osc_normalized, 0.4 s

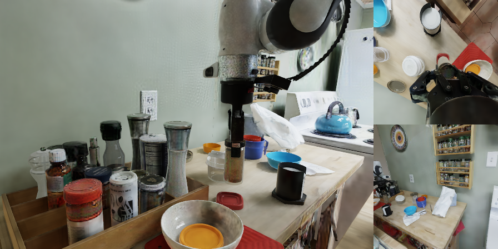R 354 342 134, -3 -3 -100, -64 77 0, 49. Camera 42 780 292, 73 -66 -19, -66 -75 3

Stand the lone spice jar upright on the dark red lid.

[-0.012, 0.004, -0.038, -0.001, -0.003, 0.003, 0.80]
